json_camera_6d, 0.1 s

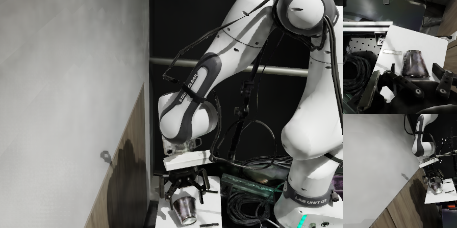R 47 279 1101, 14 98 11, -97 16 -16, 88. Camera 976, 0 -81 -59
{"arm": {"position": [0.047, 0.279, 1.101], "rotation": [0.177, 0.086, -0.980, -0.974, 0.159, -0.162], "gripper": 0.088}}

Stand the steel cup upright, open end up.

{"arm": {"position": [0.046, 0.286, 1.107], "rotation": [0.171, 0.094, -0.981, -0.976, 0.150, -0.156], "gripper": 0.088}}
